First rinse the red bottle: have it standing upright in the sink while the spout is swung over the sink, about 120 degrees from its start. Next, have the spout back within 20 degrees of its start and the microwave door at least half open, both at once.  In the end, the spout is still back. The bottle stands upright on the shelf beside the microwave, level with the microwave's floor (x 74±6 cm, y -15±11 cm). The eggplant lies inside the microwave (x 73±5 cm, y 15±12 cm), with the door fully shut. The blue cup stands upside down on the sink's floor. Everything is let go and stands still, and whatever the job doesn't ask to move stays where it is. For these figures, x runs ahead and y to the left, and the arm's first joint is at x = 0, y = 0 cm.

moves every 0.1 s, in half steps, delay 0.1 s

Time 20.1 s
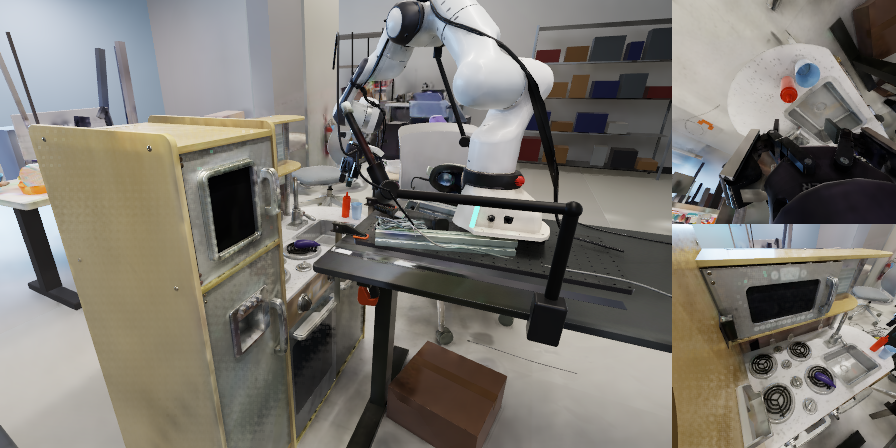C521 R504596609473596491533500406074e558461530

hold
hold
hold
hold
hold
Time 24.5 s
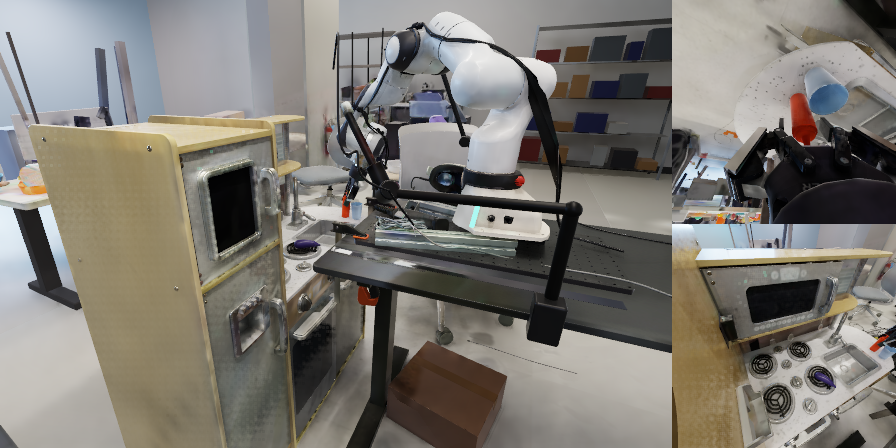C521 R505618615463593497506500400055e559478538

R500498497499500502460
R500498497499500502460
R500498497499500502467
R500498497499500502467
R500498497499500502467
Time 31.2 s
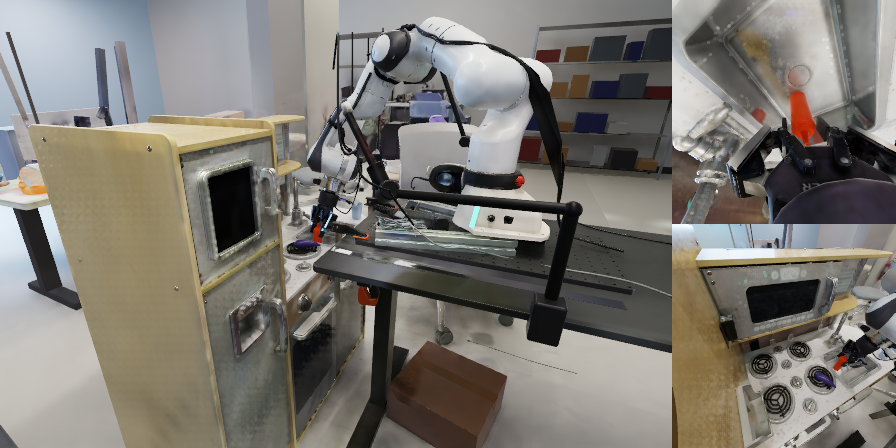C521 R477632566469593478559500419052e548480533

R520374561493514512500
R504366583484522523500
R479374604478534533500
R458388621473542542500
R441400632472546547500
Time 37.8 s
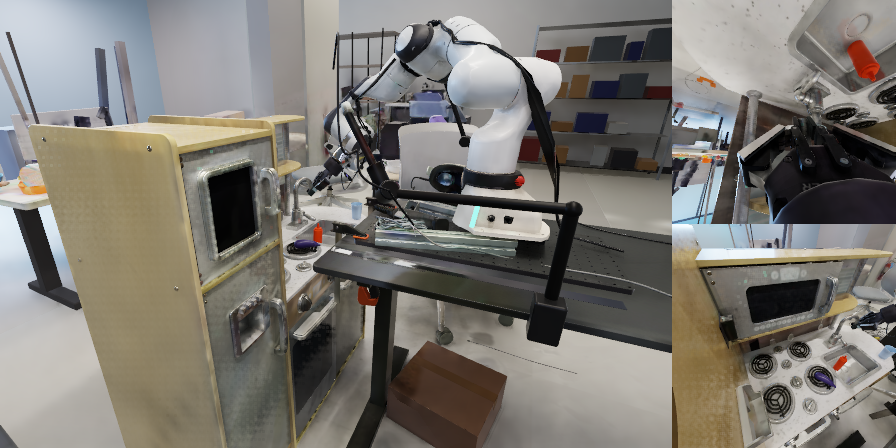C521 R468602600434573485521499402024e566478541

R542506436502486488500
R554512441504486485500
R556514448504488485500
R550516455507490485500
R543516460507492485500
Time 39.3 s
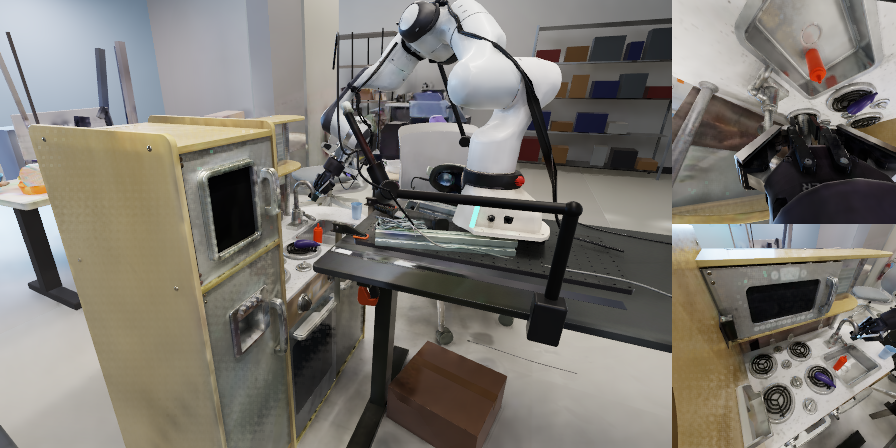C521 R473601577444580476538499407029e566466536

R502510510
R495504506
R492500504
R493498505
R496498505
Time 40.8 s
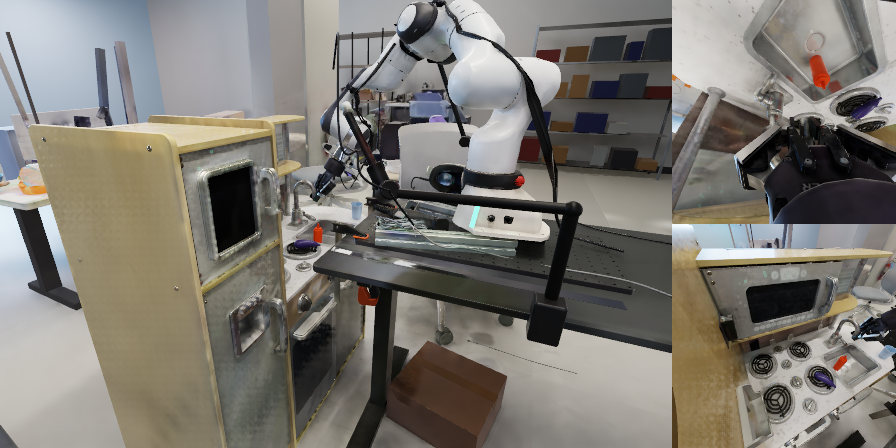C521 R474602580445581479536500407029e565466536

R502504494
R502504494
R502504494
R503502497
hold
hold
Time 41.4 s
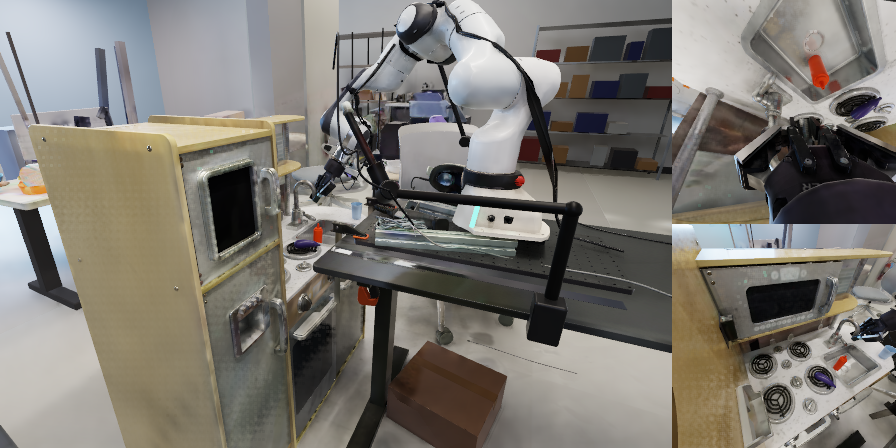C521 R474603579445581479536500407029e565467536

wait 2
R499498520497502503500
R498498540496504505500
R494498570496508507500
R490500590497514510500
R480504600497516513500
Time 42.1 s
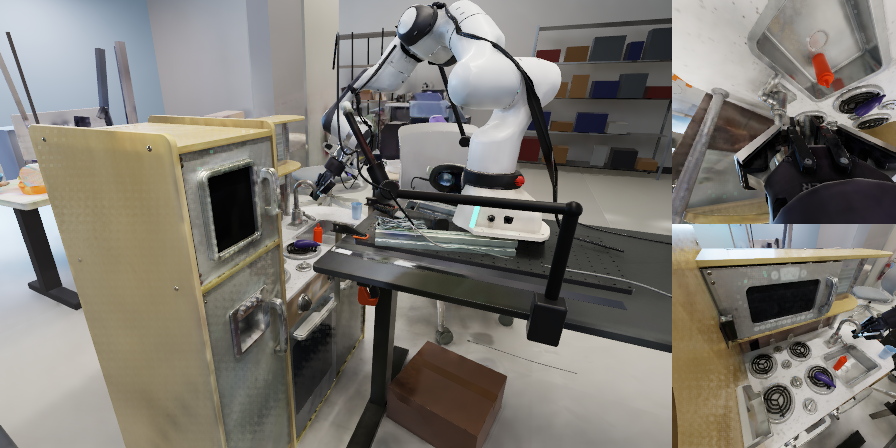C521 R473601584443579479534499406029e566468537

R469508601496518515500
R451510592496518515500
R437510583496518515500
R434510565497516513500
R438510550498512512500
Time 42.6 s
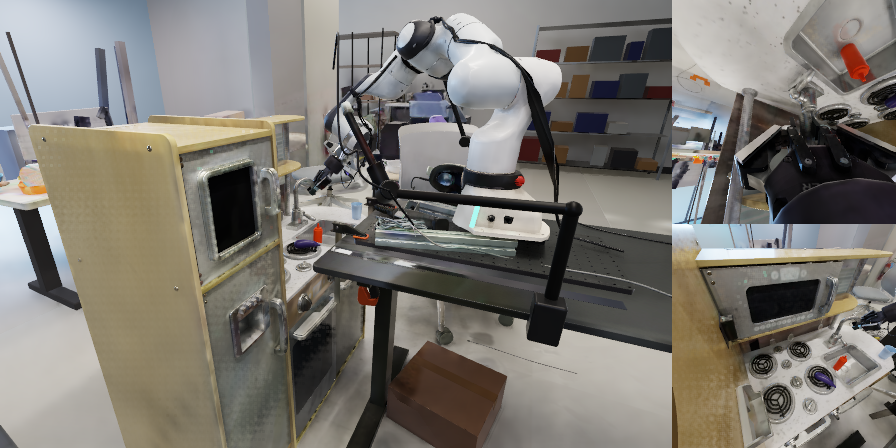C521 R468601599435574483524499403029e567477541

R441510537498510509500
R443510531498508509500
R444508527499508507500
R444508524499508507500
R446508518499508507500
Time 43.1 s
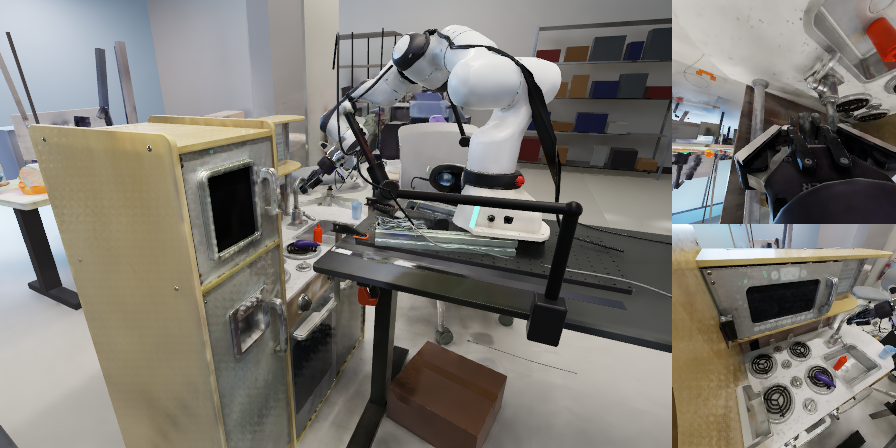C521 R460601605430570486519499402029e564485542

R448508517499508507500
R463508514501506506500
R476508514
R487508513
R491508511
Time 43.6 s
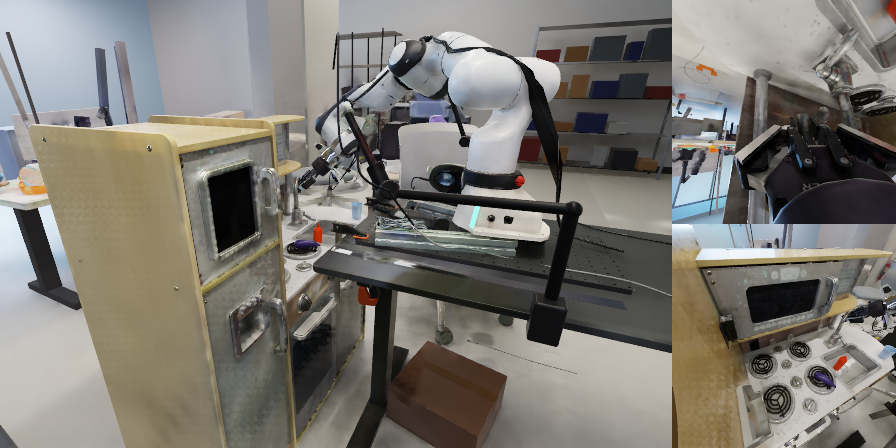C521 R453601606427567487517499401029e561490541

R492506509
R492506506
R493506505
R496506505
R500506503
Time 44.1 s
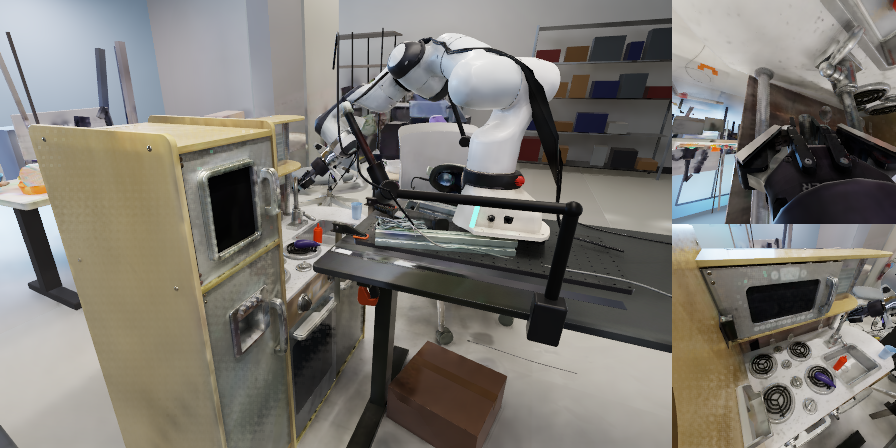C521 R452601607426567487516499401029e560491541

R503506503
R505504504
R505502504
R503502503
hold
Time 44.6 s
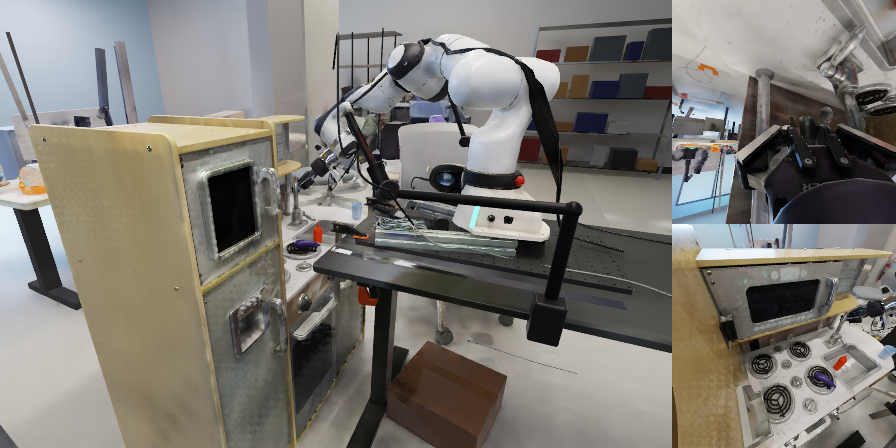C521 R452602607427567488516499401029e560492541

hold
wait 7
R503498503500500500533
R503498503500500500533
R514486501500500500530
R523472498497498500520
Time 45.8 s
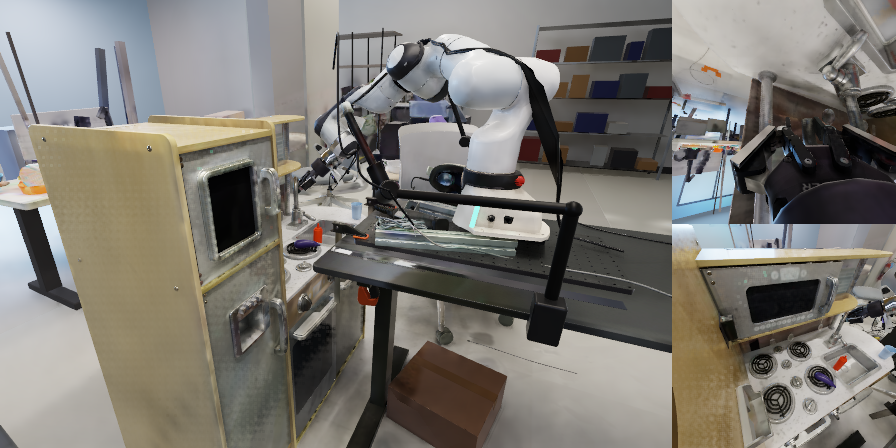C521 R453602608427568489515500401046e560491541

R546454488497494500511
R572442479496490502500
R586468430496476502500
R589496382495462503500
R581526341493452505500
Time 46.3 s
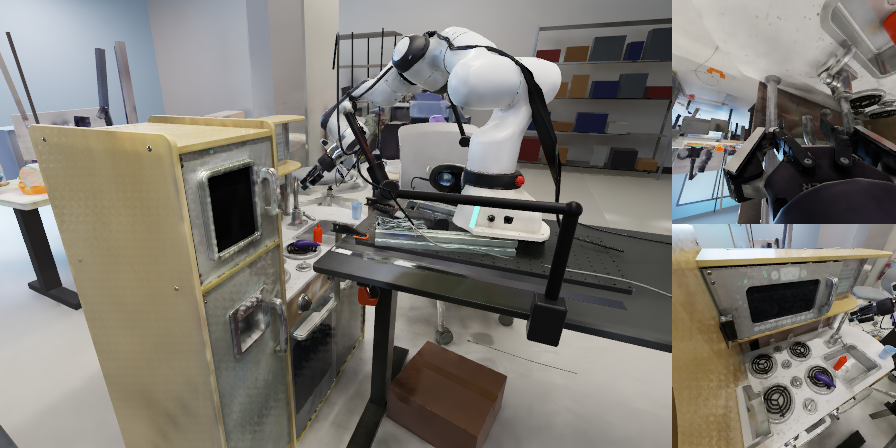C521 R461599610428569489517501401062e565486542

R571542323493448505500
R562546321495446506500
R558542325495444506500
R549528346496448507500
R544518365495454509500
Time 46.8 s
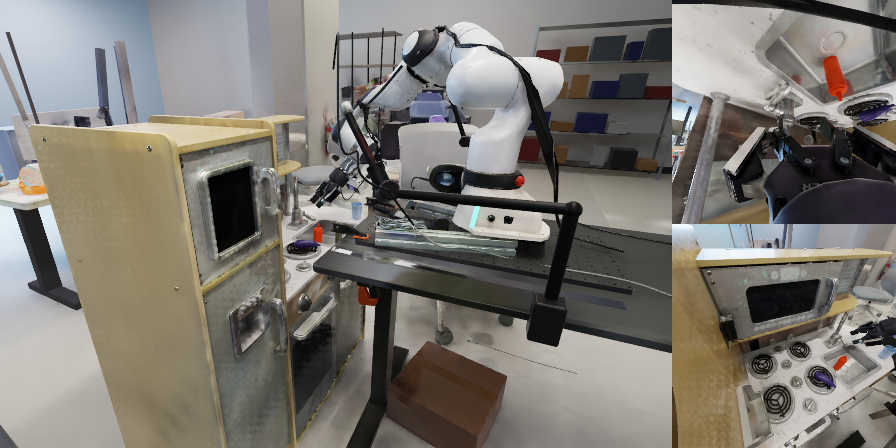C521 R475611584434569469541499409062e572482544

R532506392495462509500
R524500414496468507500
R514490439496476507500
R506484455496480507500
R502478466496484507500
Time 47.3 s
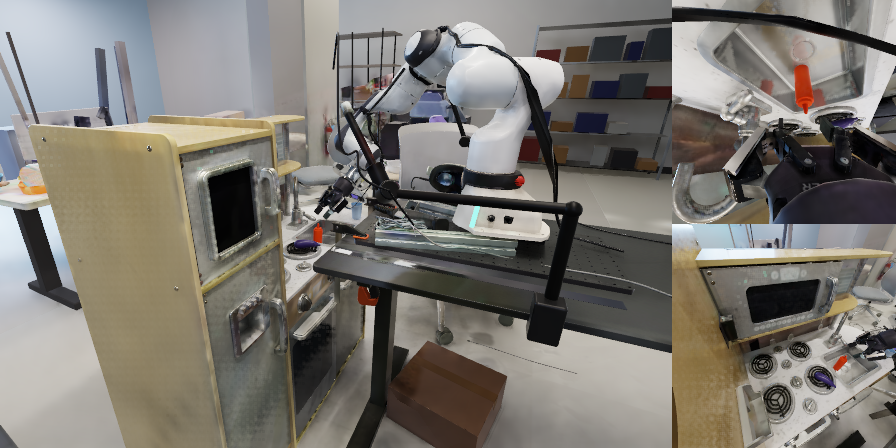C521 R480617571439568460554499416062e574482544

R501478470496486507500
R500478472496486507500
R500478472496486507500
R501480477498490506500
R499482486499494504500
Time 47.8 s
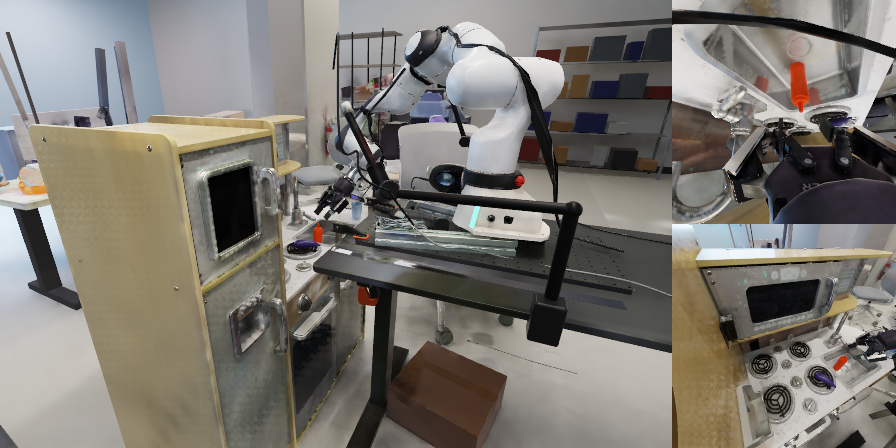C521 R480616568440567456558499419062e574482544

R499486492
R498490496
R498496499
hold
hold
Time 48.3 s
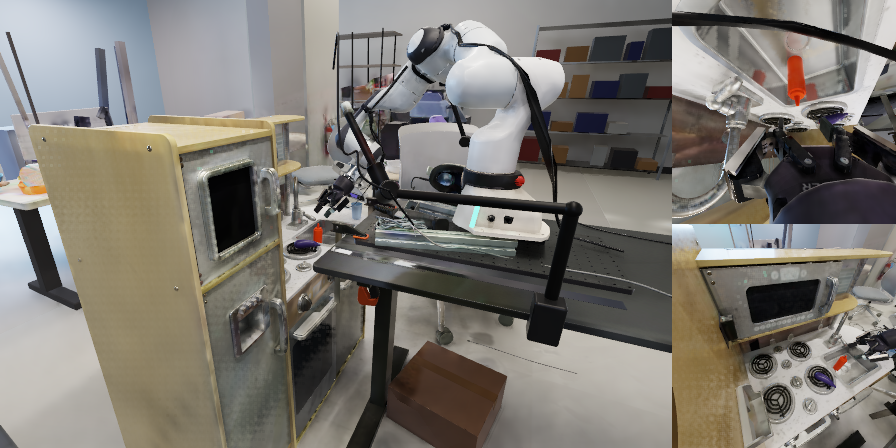C521 R480614567440566455560500420062e576481544

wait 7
R496518499
R491534498
R487554494
R481570492
R475584495
R472590500
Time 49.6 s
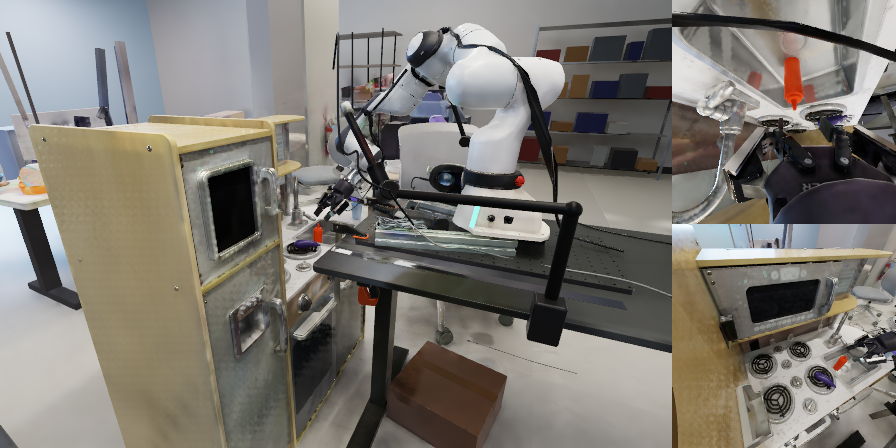C521 R480617564440565453560498420062e575484545

R470592502
R471592504
R475584505
R478576508
R484558510
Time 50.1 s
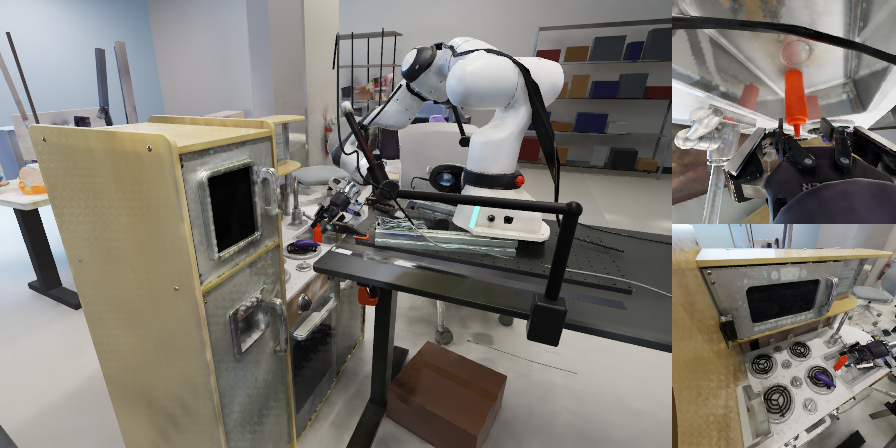C521 R477629562440564453560498420062e572494545

R487542513
R490530512
R493524512
R492522509
R494524508
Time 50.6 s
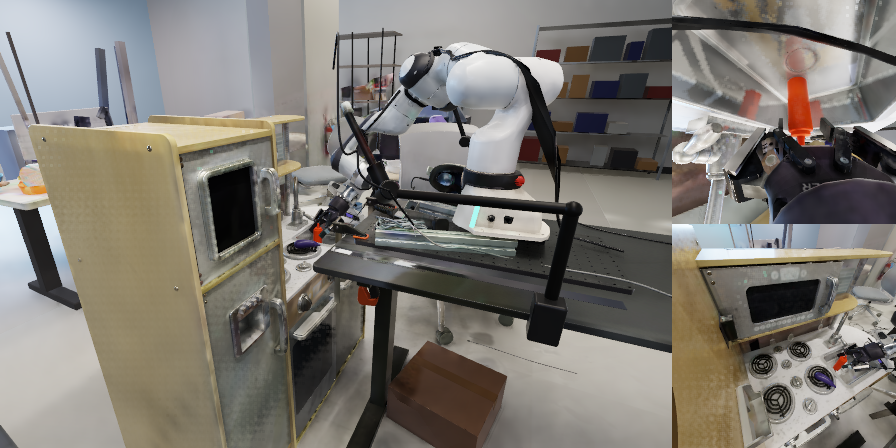C521 R476632563439564454560499420062e571498545

R493522505
R496518502
R499510502
R500504503
hold
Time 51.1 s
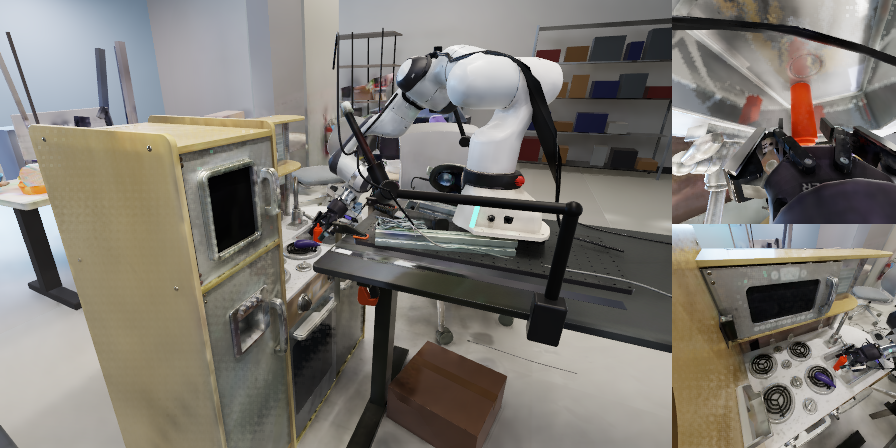C521 R475636563440566455560500420062e569500545

R502496501
R501496498
R503496497
R503496497
R503496497
R503496497
R503496497
R503496497
R503496497499500502460
R503496497499500502460
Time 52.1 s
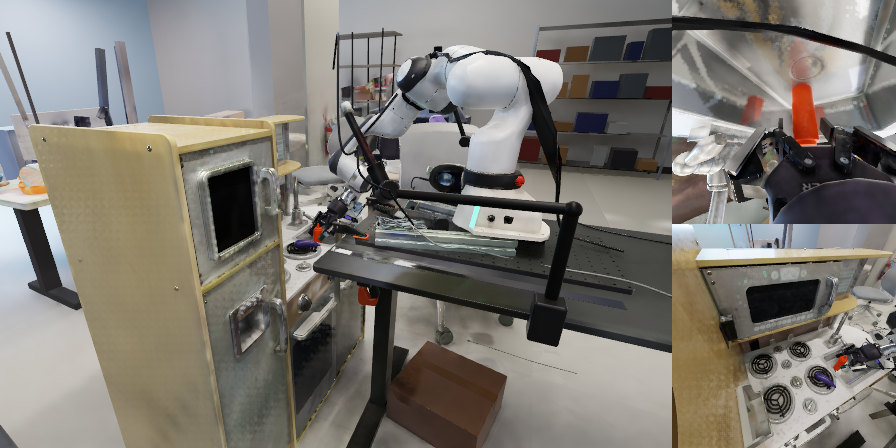C521 R475636564440566455560500420060e569501545

R503496497499500502460
R503496497499500502460
R501496498499500502461
R500496497497500500467
R500496497497500500467
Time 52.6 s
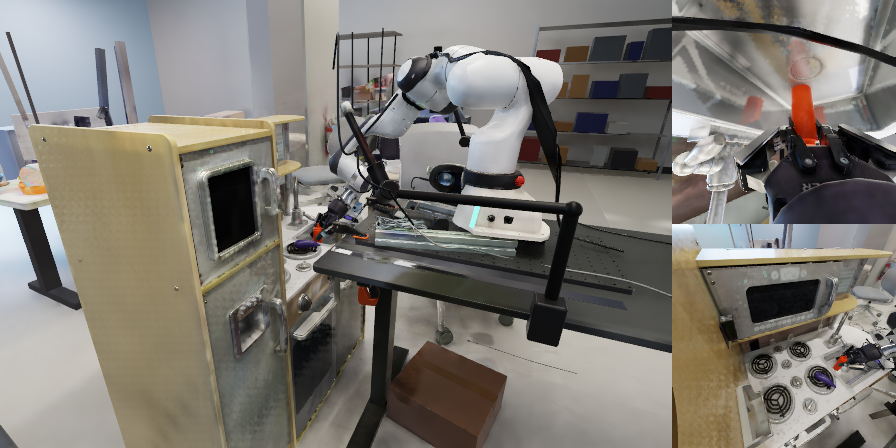C521 R475636564440566455560500420033e569501545

R500496497497500500467
R500496497
R498496499
R498496499
R497496500
R497496500
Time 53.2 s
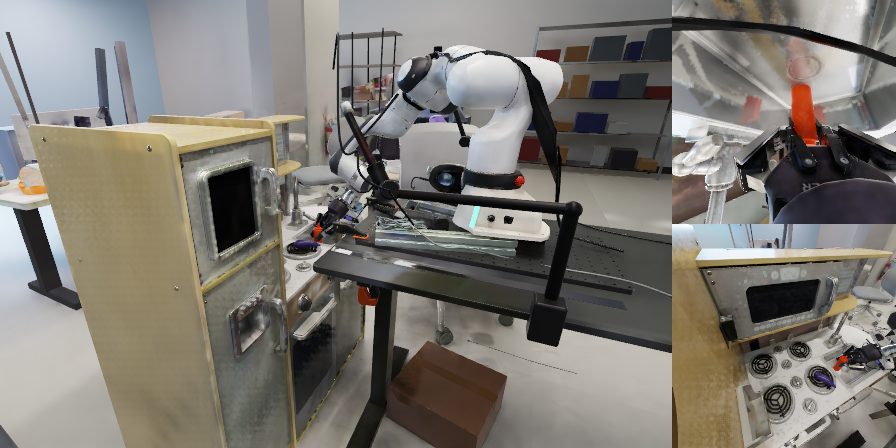C521 R475636563440565454560499420033e570500545

R497498503
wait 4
R502480501
R503460500
R507422495
R513390490
R519354492501506498490
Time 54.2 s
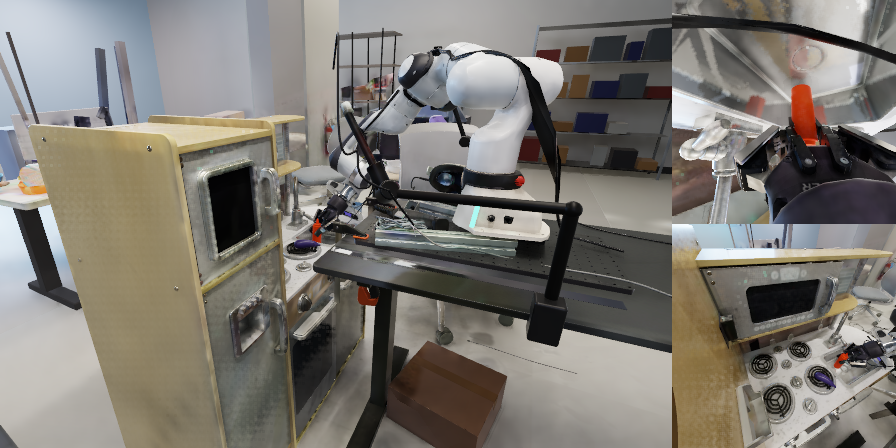C521 R474630564439565455559500420033e571496545

R525332495501512498490
R526320506501528496490
R529320516502542494490
R528324523504552493490
R528330526502558491490
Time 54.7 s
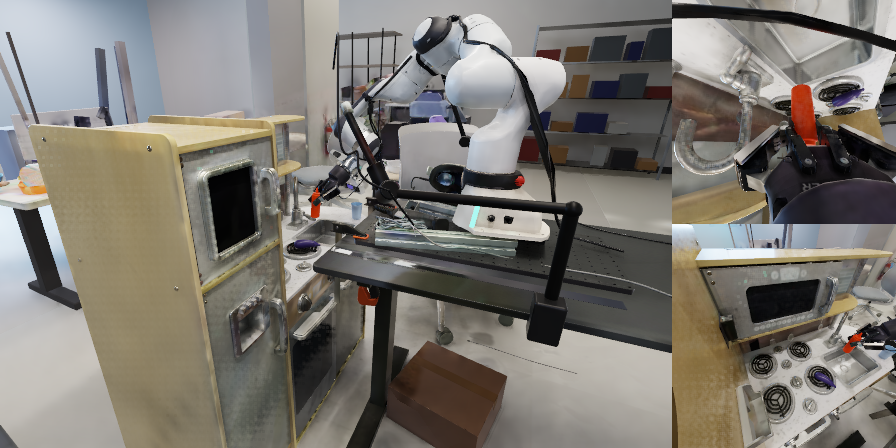C521 R474599569431562463548500412033e580473542

R530334530503560490490
R530336533502560488490
R530336535502562488490
R528336538502562488490
R501360540503556490490
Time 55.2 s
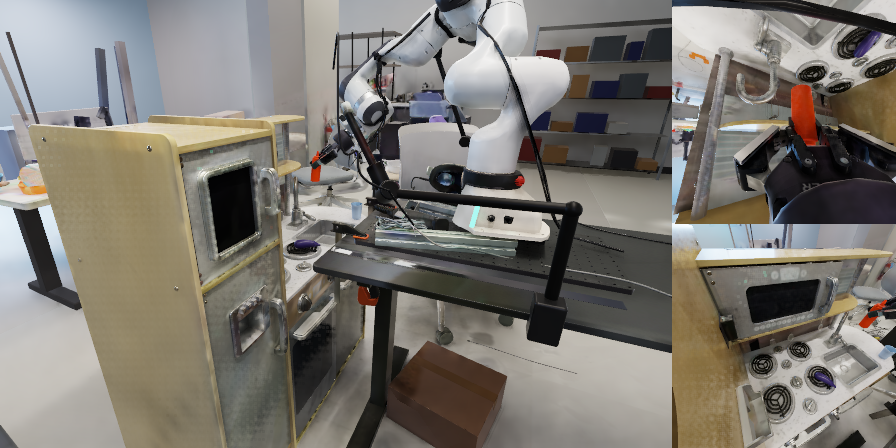C521 R474566577422562489512498401033e588450531

R475386539503550490490
R443440531503534490490
R422482526502522491490
R406514526502514494490
R400530534501512496490
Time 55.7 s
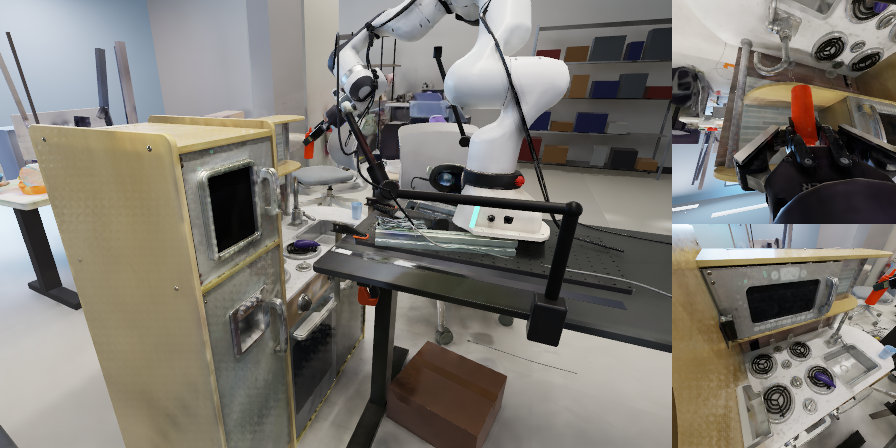C521 R466549581424565506491499400033e584441523

R411540539503510497490
R423544540501508498490
R444542540501508498490
R461540538504508498490
R476530535504508498490
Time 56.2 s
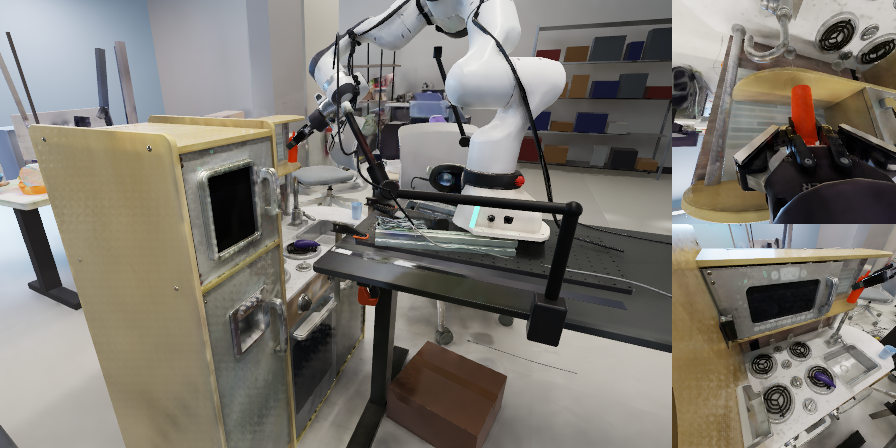C521 R452553582424565507489498401033e574447527

R486522530504508498490
R491516526505506497490
R494514523505506497490
R496512520507504495490
R496512520507504495490
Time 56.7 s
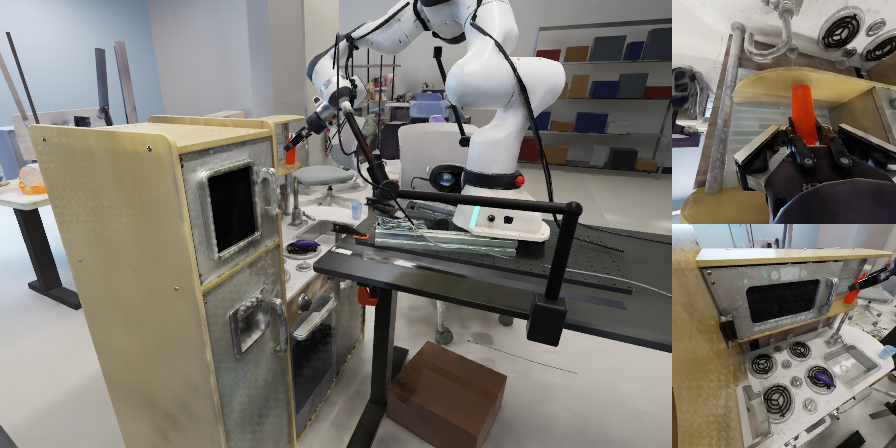C521 R450555584424565507488497401033e573450529

R496512515505504497490
R497510510
R498506506
R500504503
hold
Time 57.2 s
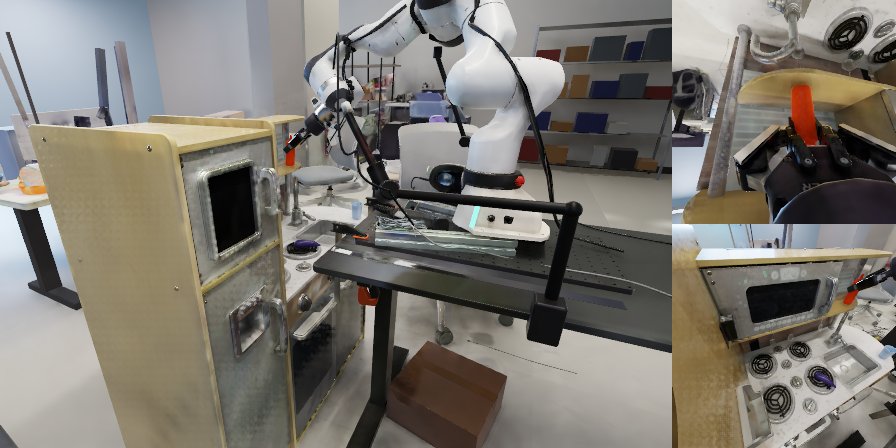C521 R450556586425566510486499401033e571452529

hold
hold
R501496498
R501496498
R501496498
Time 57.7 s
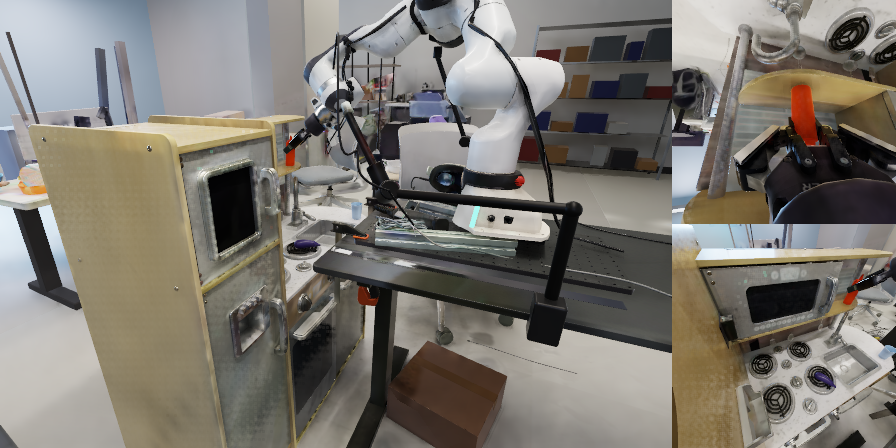C521 R449557586425566511486500401033e571452530

R501496498
R501496498
R501498498
R501496498498500499540
R501496498498500499540
R501496498498500499540
R503496497498500499540
R521490494497500500535
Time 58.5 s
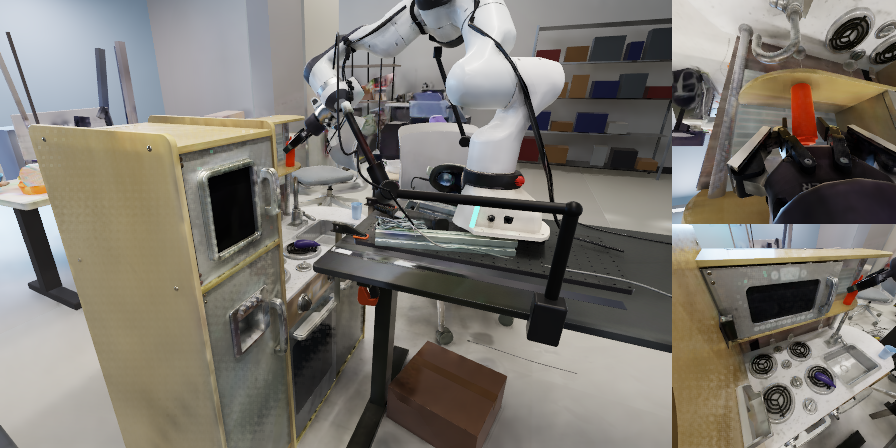C521 R450556586425566511486500401056e571452530

R539484490497500500525
R575474481498498499516
R607464471498496499507
R612474452503484487500
R607486435506472474500
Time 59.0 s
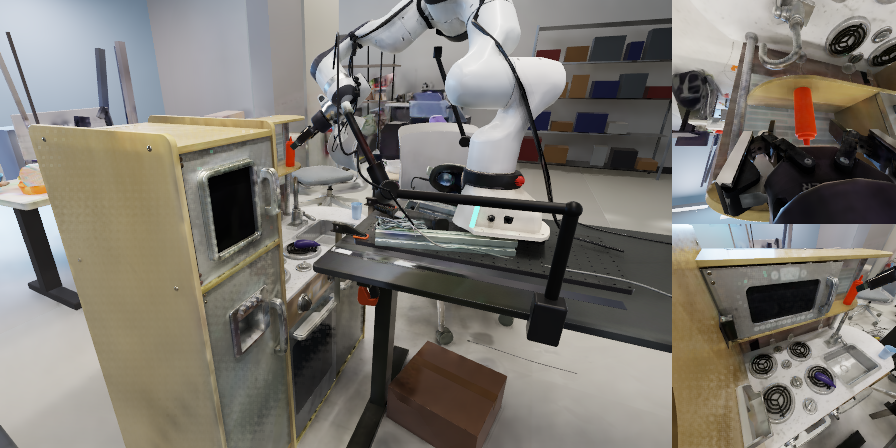C521 R458554587426566512485500401086e575447527

R583506418512462460500
R565516408514458452500
R549522406513458449500
R542524408513458449500
R543526413513458449500
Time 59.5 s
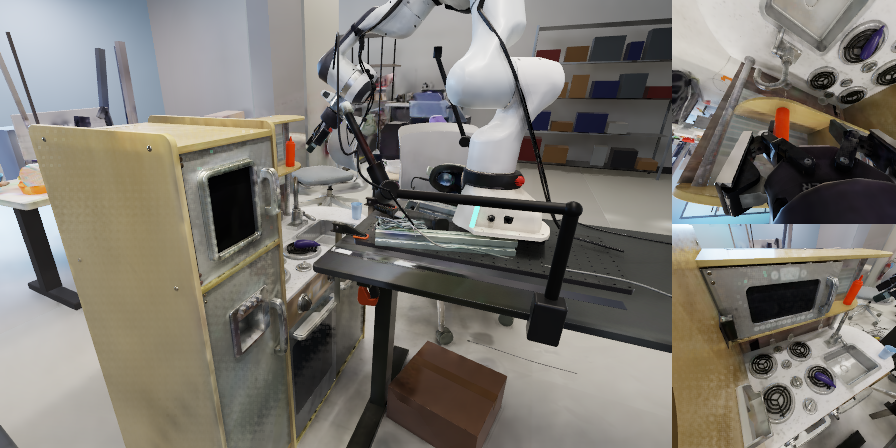C521 R470556577441581502510509401086e573436514

R546530419513460449500
R548534420513460449500
R548538420513458449500
R548542426515458450500
R549546434515460450500
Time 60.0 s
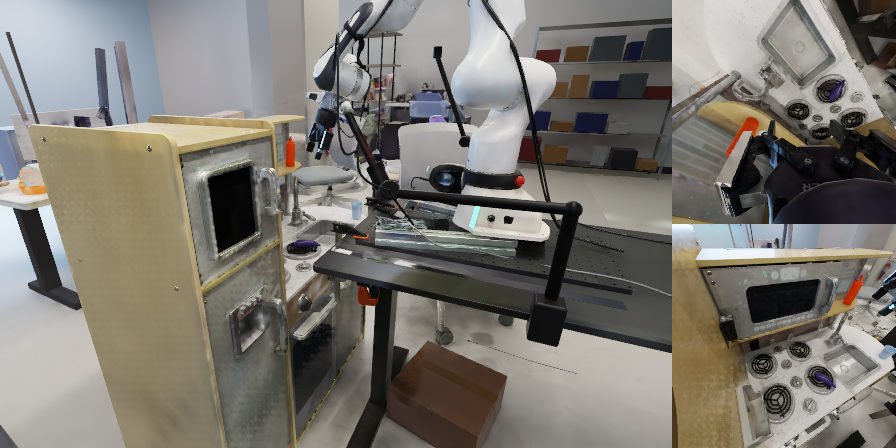C521 R476560564469595499539512409086e566431503

R549554453516464449500
R551560469519468448500
R552570493523472447500
R551580513528474448500
R550598543532478446500
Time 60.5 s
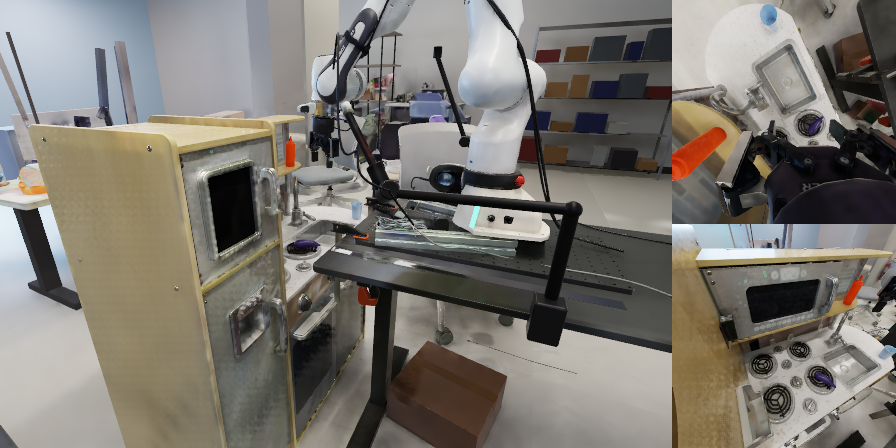C521 R485567559499600510560508420086e560431498

R549612566536482444500
R549624589540486442500
R546632602544488443500
R544636611546488444500
R544638614546488444500
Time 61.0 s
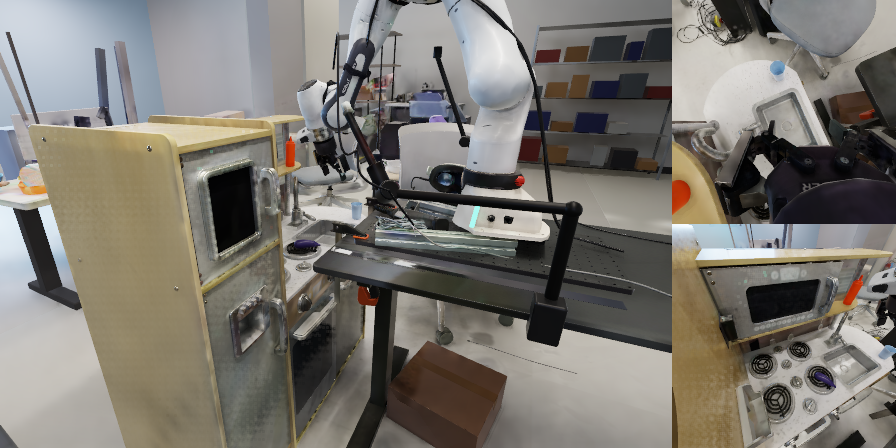C521 R498582573530589535568506427086e546441500

R541636611544488446500
R539632607544488446500
R532624593539488452500
R528616583536490457500
R519598562526490465500
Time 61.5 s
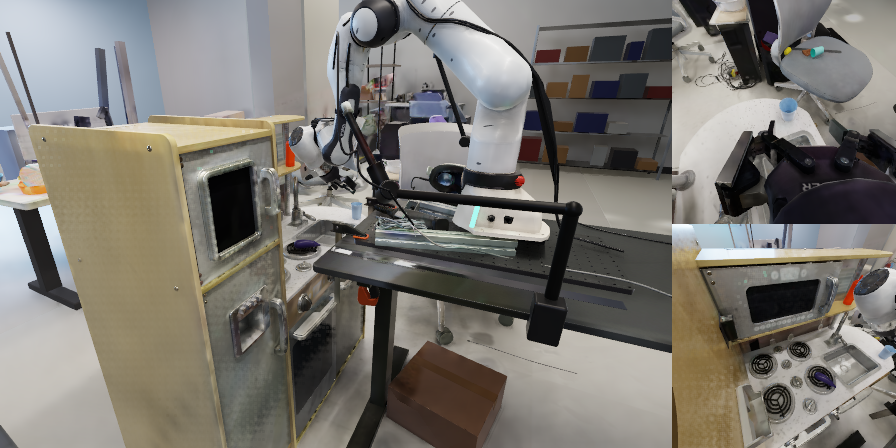C521 R508598593552564557572503431086e528463503

R513584544520490472500
R507566524512492482500
R504552508506494487500
R504544495502496491500
R506542489498496493500
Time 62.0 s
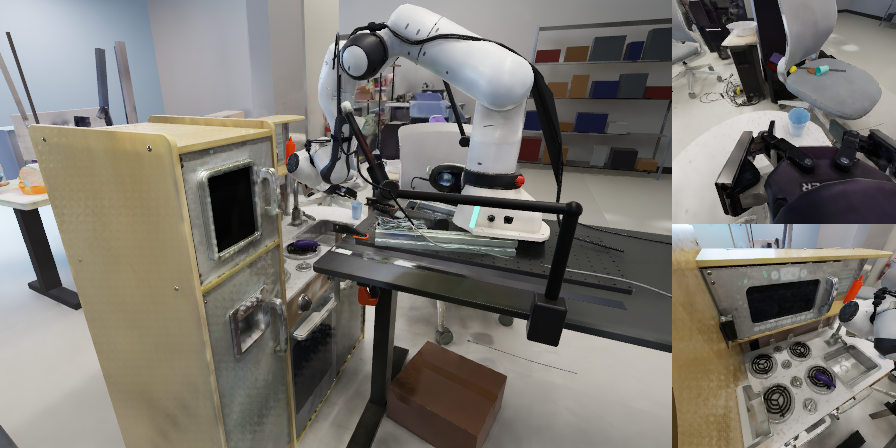C521 R509605602557550565574503433086e521479503

R509542486498496493500
R511544483496496492500
R511542483497496495500
R506532487
R501516493
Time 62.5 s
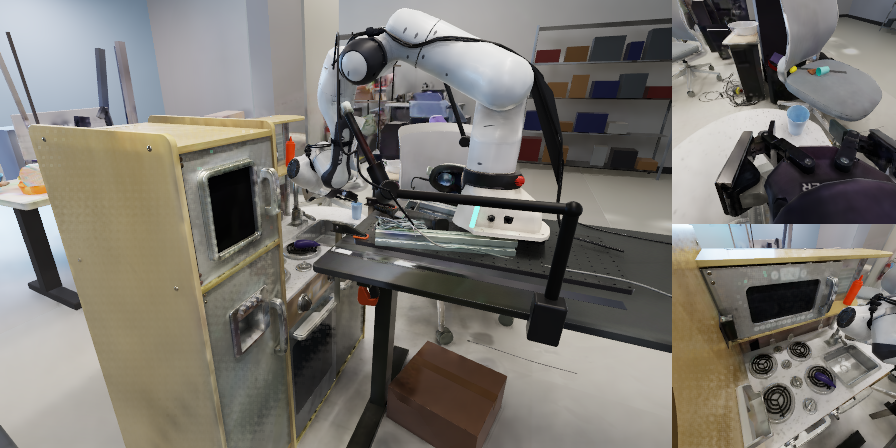C521 R510609601557549566575500434086e521481503

R497504497
R497496500
R499494502
R503496500
R504496498
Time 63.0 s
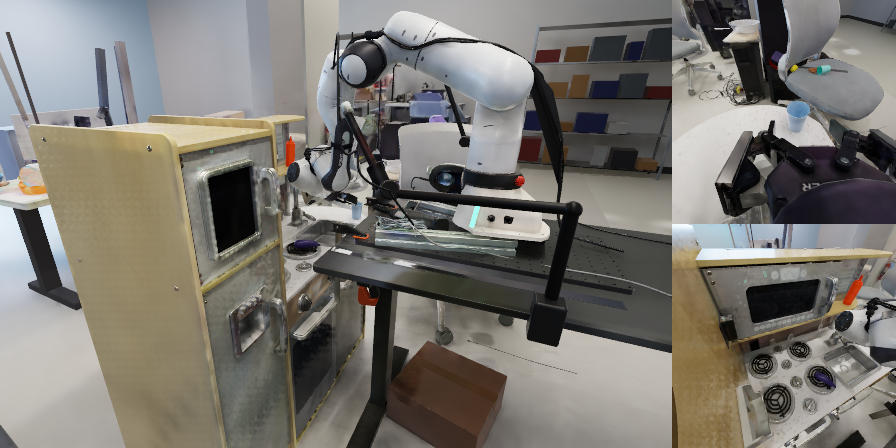C521 R510610601557548566576500435086e520483503

R504498498
R504498498
R503496497
R503496497
R501496496
R503498497
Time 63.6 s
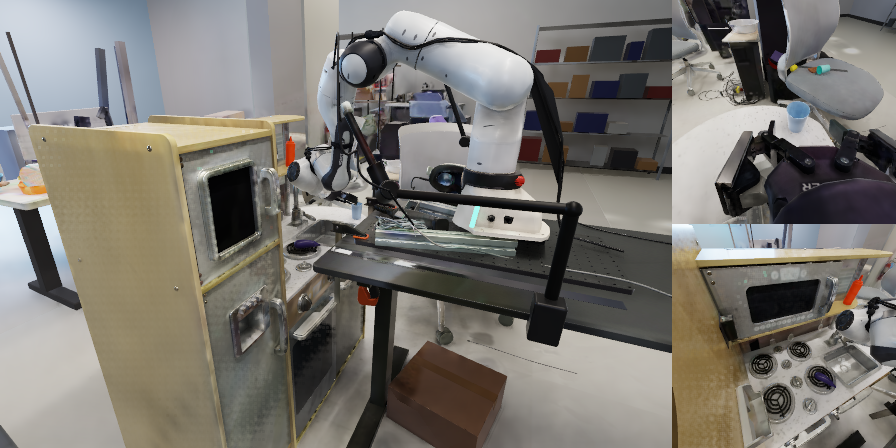C521 R510610601557549566575501434086e521483504

R504498495
R504500495
R503500497
hold
hold
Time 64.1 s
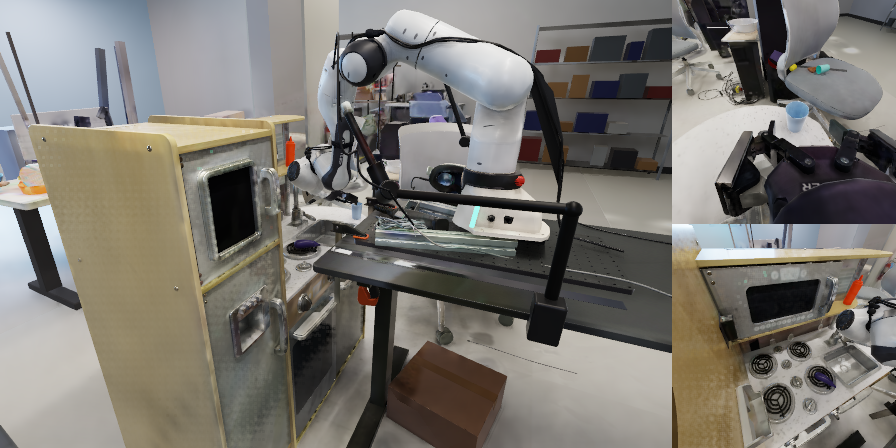C521 R510610600557549566575500434086e521482504

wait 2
R508510509
R514522517
R523536529
R528550538
R529562544
R523572550
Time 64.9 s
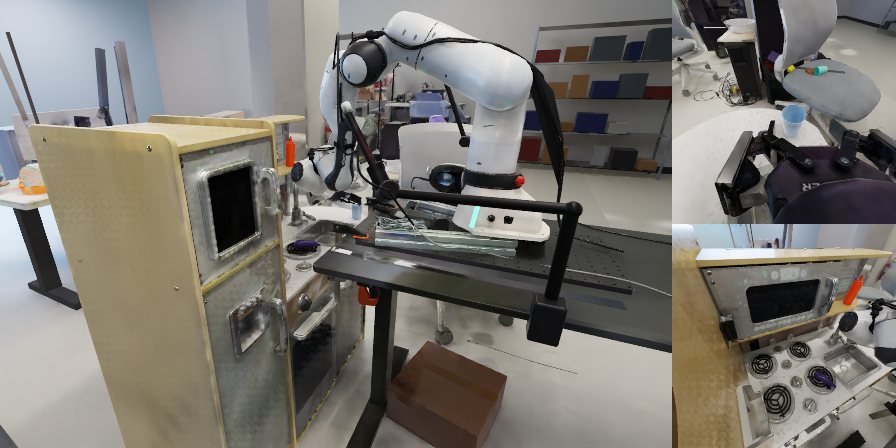C521 R515612602559549565575499433086e522483506

R520574555
R516574557
R511568553503496503500
R505560548503496503500
R495548537503494503500
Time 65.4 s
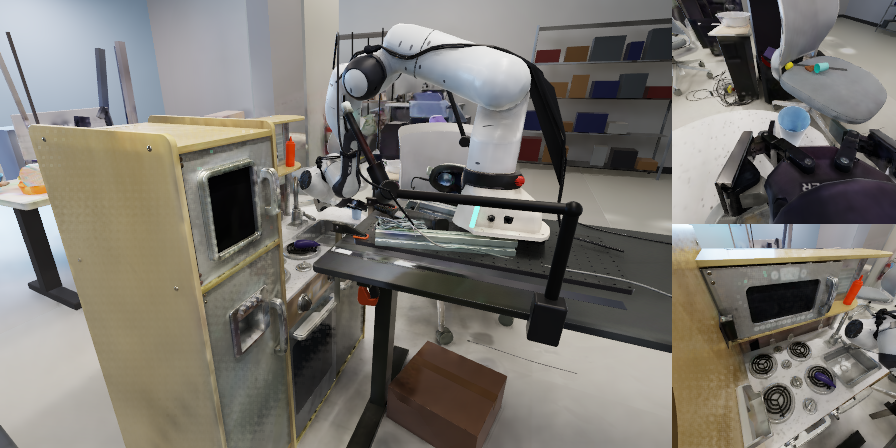C521 R522620608560549564574498432086e523491511

R489536530502494504500
R485528524502494504500
R485522521502494504500
R488520518502494504500
R489522517502494504500
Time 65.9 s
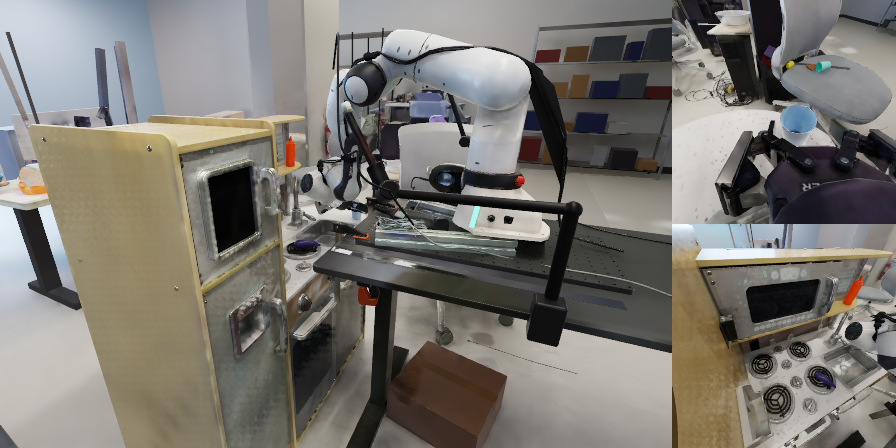C521 R522623610559549564574498433086e524494512

R493520515
R494514511
R495508506
R494502501
R496496499
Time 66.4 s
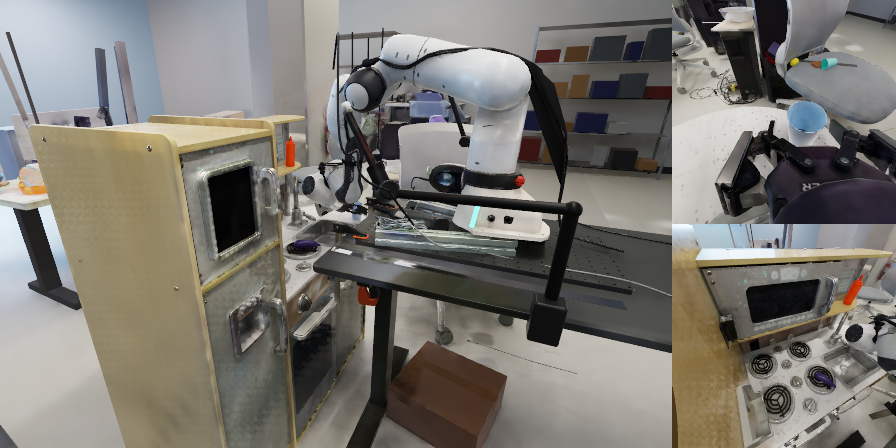C521 R521626613557549565575500434086e524497513

R498494496
R501494496
R503496497
R504496495
R505498497
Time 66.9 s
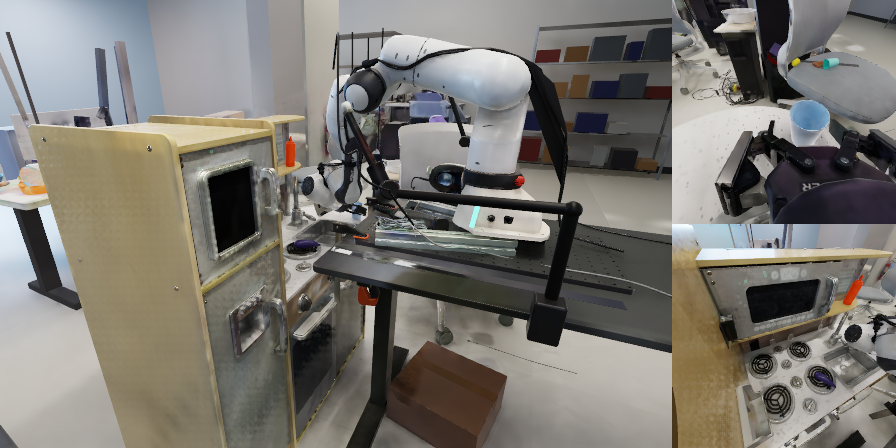C521 R520626613557549566576500435086e524498512

R504498495
R504498495
R504498495
R504498495498502499460
R504496495498502499460
R503496497500502500460
R501496496500502500460
R501496496500502500460
